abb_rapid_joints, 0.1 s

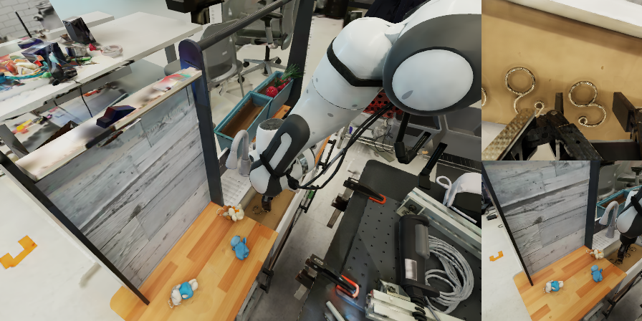R joints 1 69 -7 -95 16 160 -38, 570 -71 62, -7 -1 -100, -35 93 2, 54. Camera 346 403 800, 42 -56 -71, -80 -60 0
MoveAbsJ [0.7,69.4,-6.5,-95.1,15.9,160.3,-37.7], vmax, fine, tool0;
g_MoveTo 54.0;

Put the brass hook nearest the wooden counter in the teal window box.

MoveAbsJ [0.7,71.6,-6.4,-93.1,15.9,160.5,-37.4], vmax, fine, tool0;
g_MoveTo 53.9;
